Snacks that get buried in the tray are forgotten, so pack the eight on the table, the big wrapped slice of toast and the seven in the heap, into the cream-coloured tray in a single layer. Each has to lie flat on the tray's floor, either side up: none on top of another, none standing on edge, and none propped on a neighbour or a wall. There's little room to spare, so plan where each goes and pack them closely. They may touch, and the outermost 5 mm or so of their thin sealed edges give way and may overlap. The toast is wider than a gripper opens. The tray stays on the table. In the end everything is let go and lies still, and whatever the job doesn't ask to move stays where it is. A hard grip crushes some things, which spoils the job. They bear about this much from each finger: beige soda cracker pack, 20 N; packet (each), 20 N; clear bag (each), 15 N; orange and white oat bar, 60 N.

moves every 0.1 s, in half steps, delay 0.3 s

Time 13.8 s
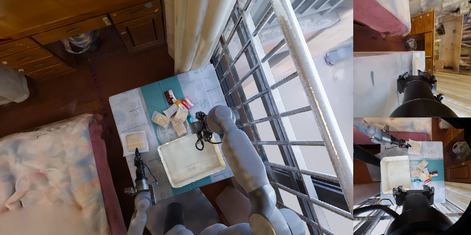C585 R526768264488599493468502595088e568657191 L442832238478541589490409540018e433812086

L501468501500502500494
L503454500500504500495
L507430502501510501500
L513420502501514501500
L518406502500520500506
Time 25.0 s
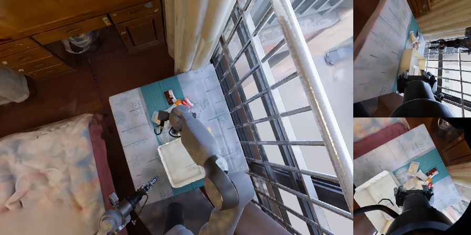C585 R498804273495600499516502599082e538669215 L474801203565549558536413533046e380773082

R480536513500512497500 L456498494500492497500
R462546515500518497500e430534512 L444498492503488497500
R453558513499520496500e412546513 L427502491501484499500
R475534514502512496500 L456502494500490500500
R484530512500510497500 L454498494501490499500
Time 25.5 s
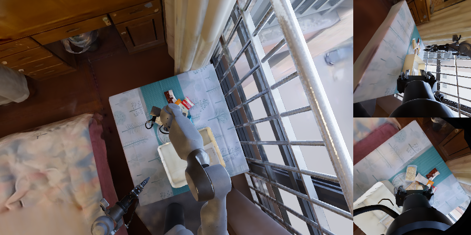C585 R489815276496600498532503595082e524675219 L461801201560546565531411534046e380769070

R473534511500514497500 L439496493503488497500
R466542510499514496500e443542506 L425502489501486499500
R473530509499510499500e448532499 L427500491501484499500
R487520509500506497500 L428502489501484499500
R495514507500506497500 L432502491501486499500
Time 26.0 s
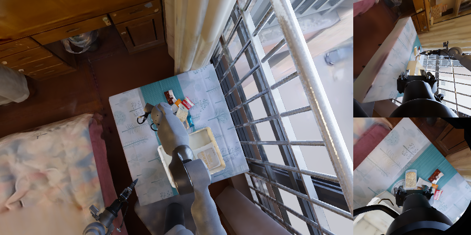C585 R481825278499600498544502590082e511684221 L447800199553544572526410535046e379762059

R494508505 L455502495500490500500
R497504503 L463500495500492500500
R496500498 L466498496501494499500
R497500497e485500492 L465502494501494499500
R497502497e482500492 L472502496501494499500
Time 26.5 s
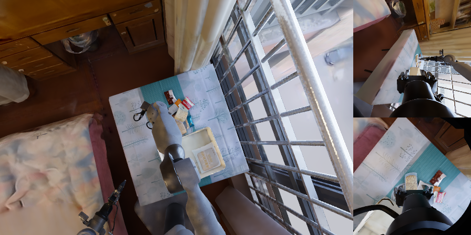C585 R479829280500600498549502587082e504689222 L432800197546543578522410537046e380755051

L476502497
L482500501500496500500e505502493
L483500499e506504492
L485500498499496499500
L483500499501496499500
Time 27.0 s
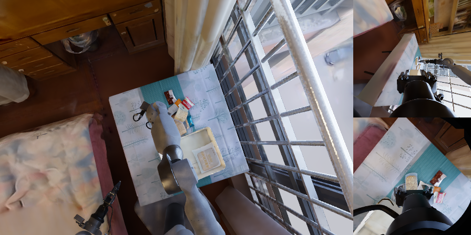C585 R478829280500600498549502587082e502689221 L426800196543541580520409536046e380752048

L482500498500496500500
L487504498
L493500501
L496500501
L496500501
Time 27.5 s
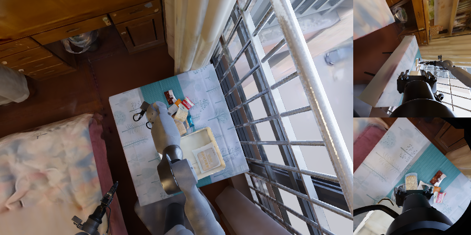C585 R478829280500600498549502587082e502689221 L423800195541541581518409537046e381752046

L497498503
L497498503
L497500503
hold
hold
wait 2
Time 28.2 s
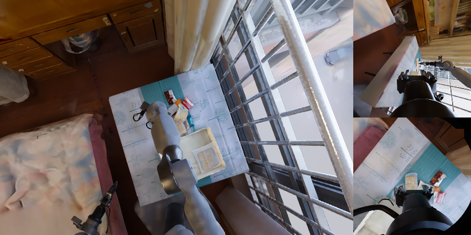C585 R478829279500600498549502587082e502689221 L422800195541542581518409537046e381752046

R499504499
R497510497500498500500
R496514496
R494514497500496500500
R494510497
R496510498
R496512501
R496514501
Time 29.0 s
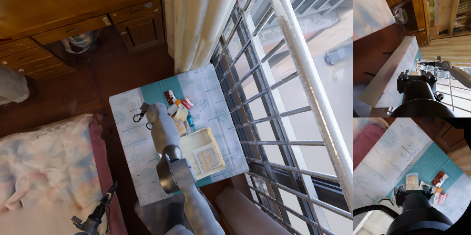C585 R478832279500600497548502588082e501691221 L422800195541541581518409537046e381752046

R494514503
R496514504
R497514503
R497512503
R497514503
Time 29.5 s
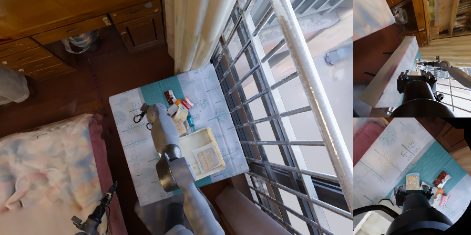C585 R478835278500600497547503588082e501693222 L422800195541541581518409537046e381752046

R497514503
R497514503
R497514503
R497514503
R500500500
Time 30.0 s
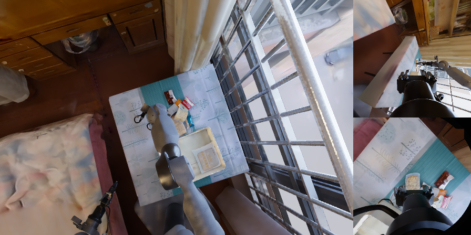C585 R478839278500600497547503588082e500695223 L422800195541541581518409537046e381752046

R500500500
R500498500
hold
R500498500500500500495
R500496500500500500495
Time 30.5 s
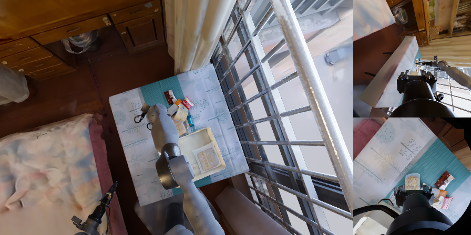C585 R478840278500600497547502588082e500696223 L422800195541541581518409537046e381752046

R501496501500500500492
R500498500500500500492
R499498501500500500492
R499498501500500500492
R500498500500500500492
R500498500500500500492
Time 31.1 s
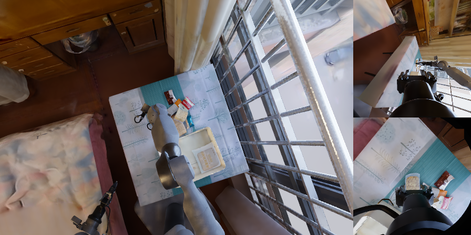C585 R478839278500600497547503588072e500696223 L422800195541541581518409537046e381752046

R500500500500500500492
R500500500500500500492
R500492500500500500495
R500482500500500500506
R503462492500498500500
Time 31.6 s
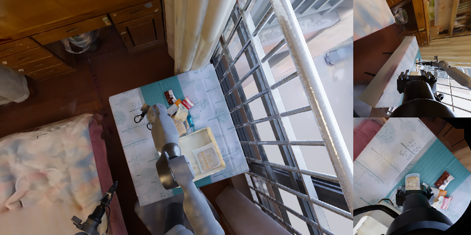C585 R477839279500600497547503588064e500696223 L422800195541541581518409537046e381752046

R506448483500494500500
R513432467499488501500
R519422453497484500500
R526420436496480501500
R526422425496476501500
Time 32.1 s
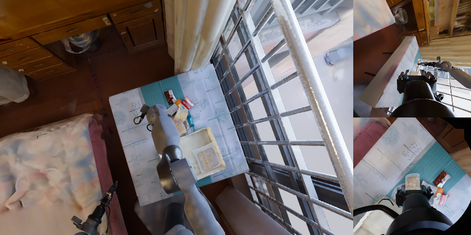C585 R478831276500600497544503590064e502688220 L422800195541541581518409537046e381752046

R531444424496478501500
R528462429496480501500e545446470
R529474433494484500500e551458478
R522482435496484501500
R523490430499480501500
